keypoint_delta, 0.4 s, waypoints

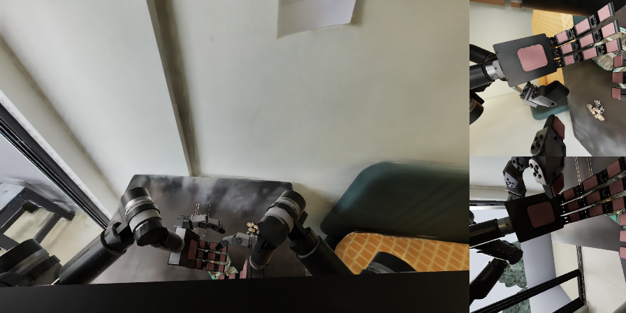R -56 726 215, -36 61 70, -47 53 -71, 117, tips -37 84 168, 70 210 227, 67 235 199, 65 257 170. L -35 720 277, 52 29 81, -38 -77 52, 117, tips -35 -91 164, 55 -219 212, 50 -241 183, 50 -263 154. Base. Camera 924, 0 73 69, 100 -1 0

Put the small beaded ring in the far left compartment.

R496503491503498500502499502t500500499i500500500m500500500r501500500 L498503489496498503500505498t500500500i500500500m500500500r500500500 B499500500
